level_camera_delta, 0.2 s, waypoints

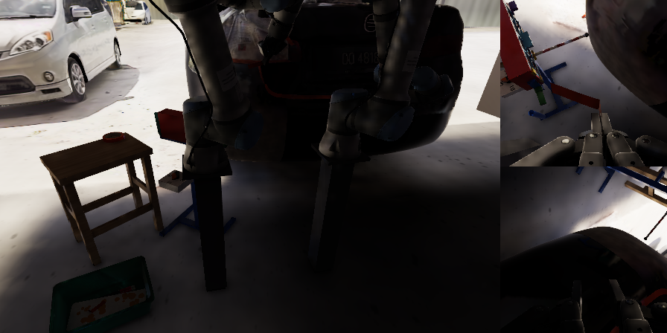R 499 431 1187, -69 59 42, -71 -65 -25, 27. L 61 191 1171, -31 86 40, 78 0 62, 2. Camera 1096, 0 49 87, 100 0 0

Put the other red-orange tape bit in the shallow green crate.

R501500500500500501499 L445530539497477503498
